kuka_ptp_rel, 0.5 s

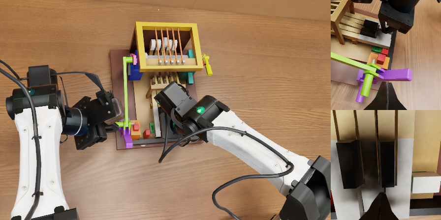R joints 40 114 84 -56 5 38, 316 -9 71, 14 -1 -99, 3 -100 1, 0. L joints 9 97 72 -71 51 84, 295 163 170, 4 -78 -62, -96 -21 20, 0. Camera 140 206 860, 27 -23 -93, -6 -97 23

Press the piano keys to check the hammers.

R: PTP_REL {A1 0.62, A2 -1.37, A3 6.85, A4 -5.98, A5 -0.09, A6 0.53}
